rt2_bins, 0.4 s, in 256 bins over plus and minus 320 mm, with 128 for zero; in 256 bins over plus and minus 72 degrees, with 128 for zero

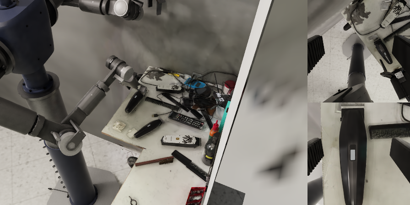R 423 158 88, 13 47 -87, 97 -26 1, 75. L 459 387 404, -1 -1 -100, 67 -74 0, 75. Camera 732 -804 1057, -16 67 -72, 97 23 0

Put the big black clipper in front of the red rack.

0 128 129 103 128 128 129 0 128 128 128 128 128 128 0
